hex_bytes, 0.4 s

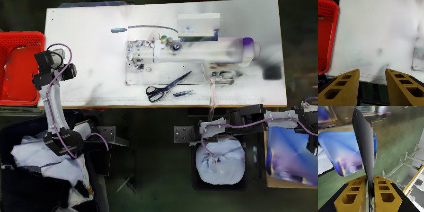R 555 1295 130, 55 82 -15, 80 -57 -19, 9. L -524 1160 395, -7 89 45, 99 -1 16, 43. Camera 1679, -9 98 19, 100 9 0

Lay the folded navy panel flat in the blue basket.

71381AA377B47D57EFFFF8008008008008008008C4
